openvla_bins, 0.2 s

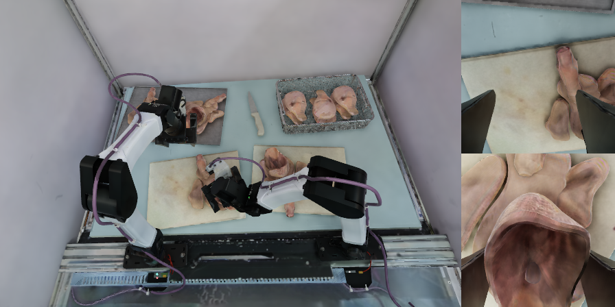R -31 134 985, -43 -19 88, 80 -53 28, 83. L -174 -38 974, 6 12 99, 100 -1 -6, 83. Camera 931, -6 -53 -85

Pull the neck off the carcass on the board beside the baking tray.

127 129 128 128 128 127 255 128 128 128 128 128 128 255
